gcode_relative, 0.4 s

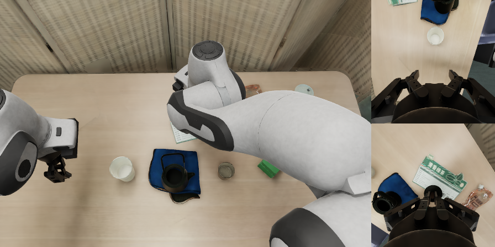R 593 -86 122, 0 1 -100, 69 -73 -1, 11. L 439 302 207, 0 0 -100, -100 -6 0, 85. Camera 213 -20 903, 41 -2 -91, -6 -100 -1

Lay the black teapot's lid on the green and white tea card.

T1 G91 G1 X14.3 Y-7.4 Z-31.0 A0.0 B0.0 C0.0 S0.0
T2 G91 G1 X0.0 Y0.0 Z0.0 A0.0 B0.0 C0.0 S84.7
